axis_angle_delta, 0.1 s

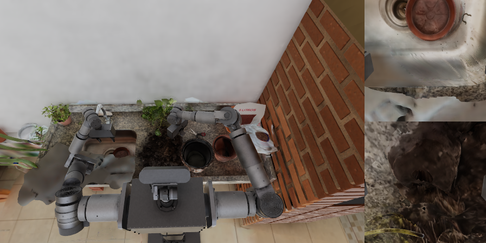R 498 -43 265, -1 1 -100, -74 67 1, 80. L 447 410 302, -3 -2 -100, 0 -100 2, 80. Camera -145 -36 1433, 54 -3 -84, -3 -100 2

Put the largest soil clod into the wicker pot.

right position: 0.1 0.3 -1.0; rotation: -0.02 0.51 0.86 0.3; gripper: 8.0
left rotation: 0.14 0.73 0.67 0.1
